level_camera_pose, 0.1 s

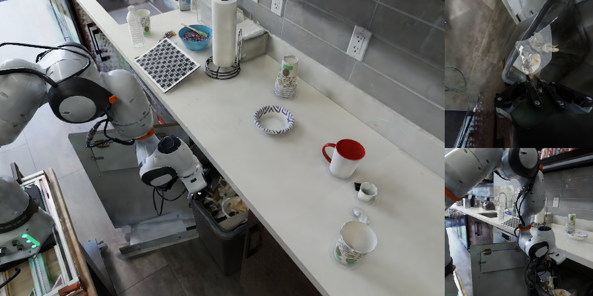R -46 1008 677, 33 94 12, 35 -23 91, 17. Camera 832, 0 74 67, 100 -1 0
R489752419533594512535477591017

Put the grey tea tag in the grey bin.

R506767426549584523535457583007
